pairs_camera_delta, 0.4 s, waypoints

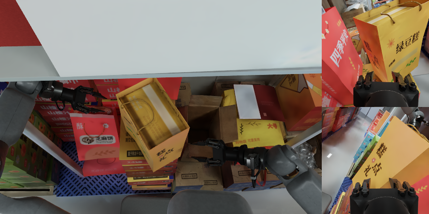R 123 164 1033, -87 -1 49, -8 -98 -16, 52. L -225 -9 1077, 80 24 55, -11 96 -26, 52. Camera 1077, 2 -43 -90

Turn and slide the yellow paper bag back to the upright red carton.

R: position x=-11 y=-11 z=+31 rotation rx=-14.7 ry=+4.9 rz=+2.1 | L: position x=+0 y=+0 z=+0 rotation rx=+0.0 ry=+0.1 rz=+0.0 grip=-1
